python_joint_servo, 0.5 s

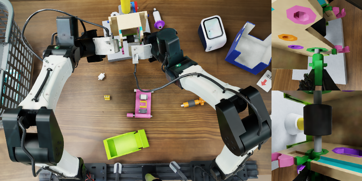R joints 27 109 65 14 -1 -81, 479 -4 150, 77 41 -49, 50 7 86, 14. L joints -3 101 73 -23 35 77, 444 130 171, 48 -61 -63, -85 -13 -51, 7. Camera 44 41 903, 29 0 -96, -2 -100 0
right.servo_j([0.479, 1.894, 1.141, 0.247, -0.014, -1.407])
right.gripper.move(0.014)
left.servo_j([-0.059, 1.771, 1.267, -0.404, 0.619, 1.338])
left.gripper.move(0.007)

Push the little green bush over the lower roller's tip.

right.gripper.move(0.000)
left.servo_j([-0.053, 1.791, 1.280, -0.406, 0.644, 1.347])
left.gripper.move(0.000)
